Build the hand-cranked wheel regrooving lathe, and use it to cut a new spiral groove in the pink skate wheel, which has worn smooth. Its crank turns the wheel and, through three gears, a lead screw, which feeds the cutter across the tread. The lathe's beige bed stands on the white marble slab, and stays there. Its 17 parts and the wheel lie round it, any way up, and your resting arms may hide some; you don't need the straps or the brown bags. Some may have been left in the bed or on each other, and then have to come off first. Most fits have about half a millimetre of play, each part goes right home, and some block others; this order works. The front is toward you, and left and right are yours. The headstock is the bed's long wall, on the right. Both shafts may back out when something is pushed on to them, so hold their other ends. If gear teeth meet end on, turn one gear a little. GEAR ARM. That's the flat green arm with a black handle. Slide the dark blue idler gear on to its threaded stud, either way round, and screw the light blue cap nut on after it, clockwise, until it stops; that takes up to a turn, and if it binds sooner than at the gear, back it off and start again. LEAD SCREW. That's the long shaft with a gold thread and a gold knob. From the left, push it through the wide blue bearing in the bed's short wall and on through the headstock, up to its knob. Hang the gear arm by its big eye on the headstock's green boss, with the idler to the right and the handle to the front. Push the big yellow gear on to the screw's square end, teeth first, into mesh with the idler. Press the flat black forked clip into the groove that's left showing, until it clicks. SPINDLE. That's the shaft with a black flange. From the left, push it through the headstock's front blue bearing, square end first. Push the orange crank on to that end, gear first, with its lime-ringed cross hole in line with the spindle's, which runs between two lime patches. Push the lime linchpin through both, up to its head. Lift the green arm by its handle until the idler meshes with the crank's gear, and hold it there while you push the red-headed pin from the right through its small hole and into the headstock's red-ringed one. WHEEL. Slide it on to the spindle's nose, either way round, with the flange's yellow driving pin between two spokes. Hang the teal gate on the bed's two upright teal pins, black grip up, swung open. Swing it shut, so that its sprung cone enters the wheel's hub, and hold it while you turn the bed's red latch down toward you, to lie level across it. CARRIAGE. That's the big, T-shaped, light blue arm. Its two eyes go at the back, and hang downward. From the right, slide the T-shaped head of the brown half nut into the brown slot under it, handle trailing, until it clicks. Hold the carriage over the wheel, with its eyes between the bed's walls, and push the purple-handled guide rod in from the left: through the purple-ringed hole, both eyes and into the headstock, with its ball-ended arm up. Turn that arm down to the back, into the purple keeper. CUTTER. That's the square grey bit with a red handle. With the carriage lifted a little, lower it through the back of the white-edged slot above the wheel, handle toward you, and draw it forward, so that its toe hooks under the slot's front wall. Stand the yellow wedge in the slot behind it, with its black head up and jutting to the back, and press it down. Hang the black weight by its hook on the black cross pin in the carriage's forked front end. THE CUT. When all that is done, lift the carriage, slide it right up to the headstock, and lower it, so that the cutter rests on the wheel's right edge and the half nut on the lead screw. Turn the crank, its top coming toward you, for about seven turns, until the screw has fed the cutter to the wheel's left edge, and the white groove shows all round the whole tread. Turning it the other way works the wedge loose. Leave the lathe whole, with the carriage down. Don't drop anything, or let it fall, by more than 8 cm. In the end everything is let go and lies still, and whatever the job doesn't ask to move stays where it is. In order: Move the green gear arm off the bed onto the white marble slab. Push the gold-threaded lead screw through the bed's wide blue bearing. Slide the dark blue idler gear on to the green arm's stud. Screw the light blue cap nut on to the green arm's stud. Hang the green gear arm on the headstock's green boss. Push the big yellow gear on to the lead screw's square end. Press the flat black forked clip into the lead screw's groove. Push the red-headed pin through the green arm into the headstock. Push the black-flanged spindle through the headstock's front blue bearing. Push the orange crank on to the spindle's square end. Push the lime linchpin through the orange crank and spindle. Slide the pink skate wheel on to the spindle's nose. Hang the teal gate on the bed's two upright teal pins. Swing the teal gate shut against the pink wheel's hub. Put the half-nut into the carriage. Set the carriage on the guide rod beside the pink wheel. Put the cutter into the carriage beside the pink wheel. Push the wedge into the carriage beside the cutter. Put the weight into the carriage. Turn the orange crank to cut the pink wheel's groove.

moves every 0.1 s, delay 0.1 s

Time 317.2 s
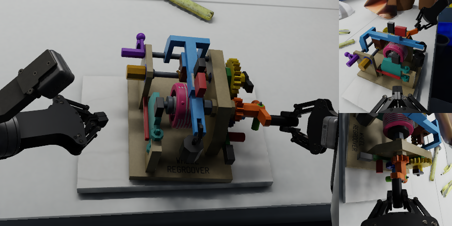C555 R581659361433558546496435576018e679584281 L509650347582534546549500413000e425585253

R501508498
R501509499
R500509500
R500509501
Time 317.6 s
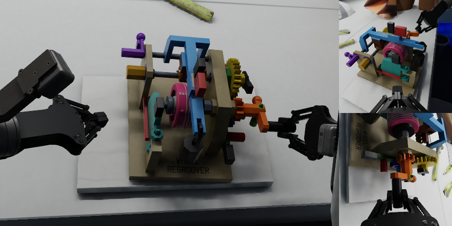C555 R581662360433558546495435576018e678585282 L509650347582534546549500413000e425585253

R500508501
R500508502
R500508503
R500508505
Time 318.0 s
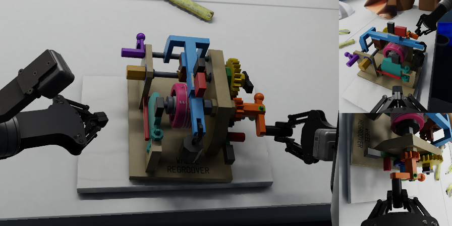C555 R581665360433559546495435576018e678586284 L509650347582534546549500413000e425585253

R500507506
R500504504
R500501502
hold
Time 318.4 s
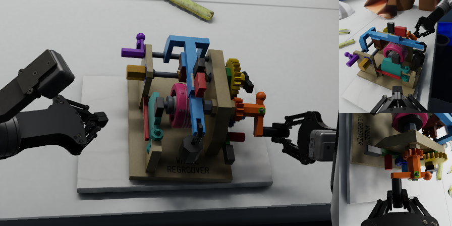C555 R581668361433559546495436576018e677586286 L509650347582534546549500413000e425585253

hold
hold
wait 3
R500504505
R500509509
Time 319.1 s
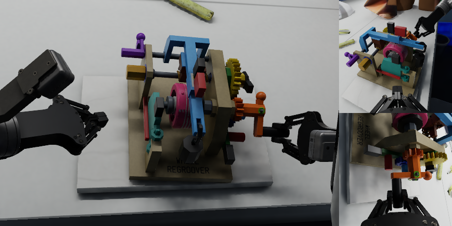C555 R581668361433559546495435576018e677587286 L509650347582534546549500413000e425585253

R500510513
R499508515
R499505517
R499502518
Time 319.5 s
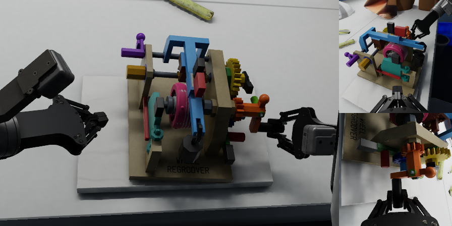C555 R581672367433558546495435576018e675588291 L509650347582534546549500413000e425585253

R499498518
R499495519
R499490518
R499487516
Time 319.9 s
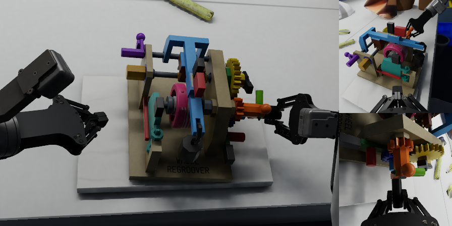C555 R580671373433558546496435576018e673589294 L509650347582534546549500413000e425585253

R500484513
R500480512
R500478508
R500477505
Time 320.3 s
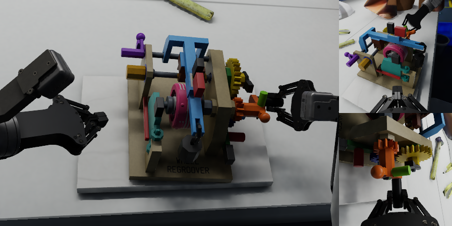C555 R580666377433559545495436577018e673588295 L509650347582534546549500413000e425585253

R500479500
R500481497
R500483495
R500485493
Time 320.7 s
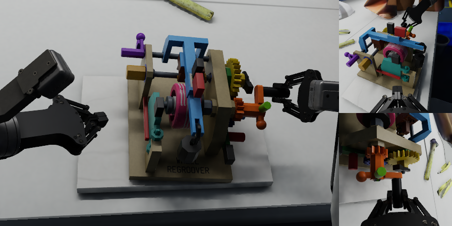C555 R580659377433559546495436576018e674586293 L509650347582534546549500413000e425585253

R500487491
R500488489
R500491488
R501493488
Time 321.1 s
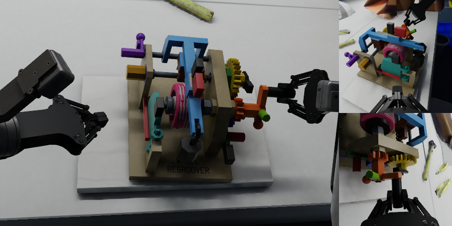C555 R580655373433559546496435576018e676585289 L509650347582534546549500413000e425585253

R501495487
R501497487
R501500487
R501501487
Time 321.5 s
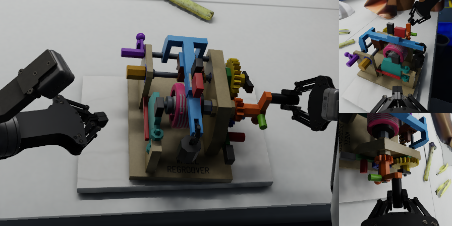C555 R581654368433558546496435576018e677584285 L509650347582534546549500413000e425585253

R501503487
R501505488
R501507488
R501509488
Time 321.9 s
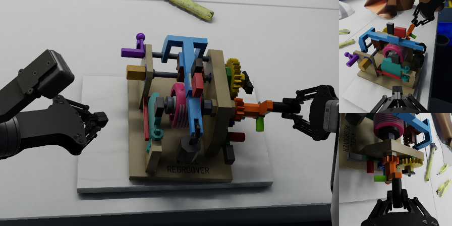C555 R581655365433558547496434575018e678584282 L509650347582534546549500413000e425585253

R501512488
R501514489
R500516489
R500516491
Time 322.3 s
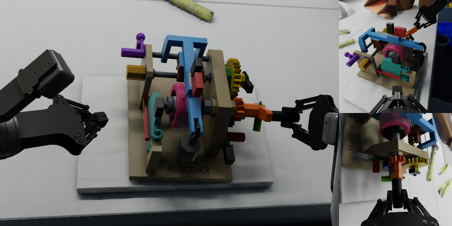C555 R581658362433558547496434575018e679584281 L509650347582534546549500413000e425585253

R500516494
R500515497
R500514500
R500514502
